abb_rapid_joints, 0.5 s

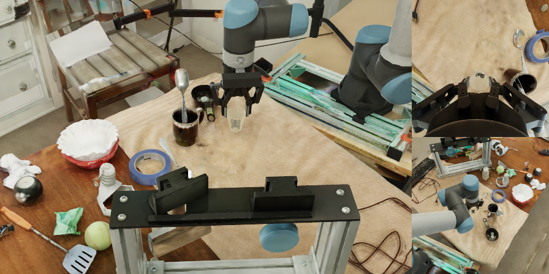R joints -203 -87 122 -125 -90 -83, 458 -49 114, -1 0 -100, 86 -50 -1, 48. Camera 1086 731 910, -42 -62 -67, -83 56 0
MoveAbsJ [-203.0,-86.8,122.1,-124.8,-89.9,-82.9], vmax, fine, tool0;
g_MoveTo 47.8;

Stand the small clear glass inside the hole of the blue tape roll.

MoveAbsJ [-203.0,-90.5,118.6,-118.4,-89.8,-82.8], vmax, fine, tool0;
g_MoveTo 46.8;
